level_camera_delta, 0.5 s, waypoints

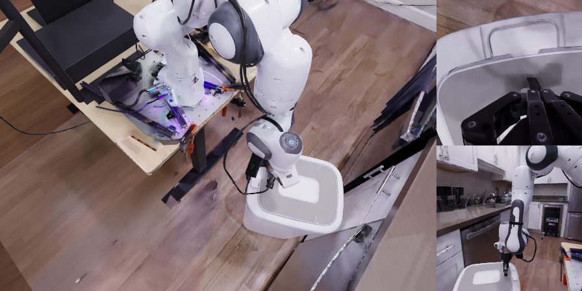R 215 944 320, 2 100 2, 37 -2 93, 0. Camera 626, 0 89 45, 100 0 0

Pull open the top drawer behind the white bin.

R544400481498538486515
